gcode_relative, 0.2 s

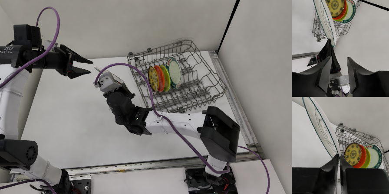R 346 36 263, 99 14 -8, 16 -86 48, 3. L 361 155 369, 48 -63 -62, 48 -40 78, 36. Camera -118 -34 846, 56 -3 -83, -8 -100 -2

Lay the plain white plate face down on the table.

T1 G91 G1 X0.0 Y0.0 Z0.0 A-0.2 B0.1 C0.1 S0.0
T2 G91 G1 X-0.1 Y-0.3 Z0.2 A-0.2 B0.2 C0.0 S36.0
